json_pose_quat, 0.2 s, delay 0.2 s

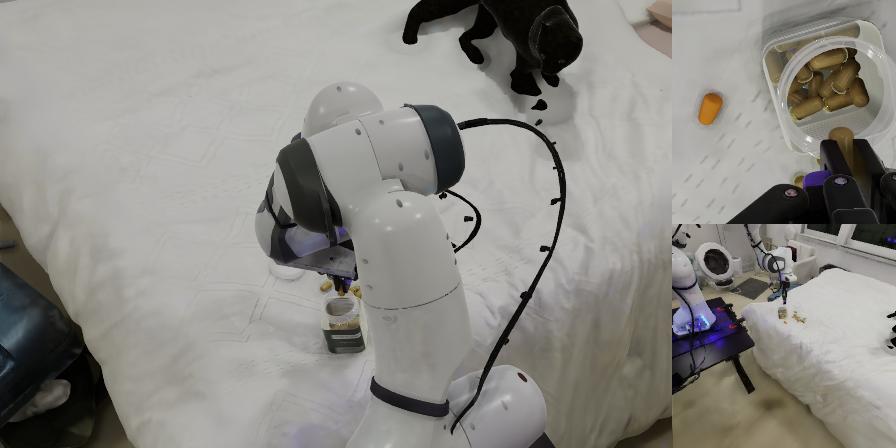R 551 -125 137, 0 -15 -99, 70 71 -11, 9. Camera -607 420 1454, 67 -31 -68, -42 -91 0
{"arm": {"position": [0.551, -0.125, 0.137], "rotation": [0.029, 0.376, 0.924, -0.072], "gripper": 0.009}}

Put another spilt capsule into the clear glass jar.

{"arm": {"position": [0.543, -0.116, 0.145], "rotation": [0.037, 0.358, 0.929, -0.084], "gripper": 0.000}}
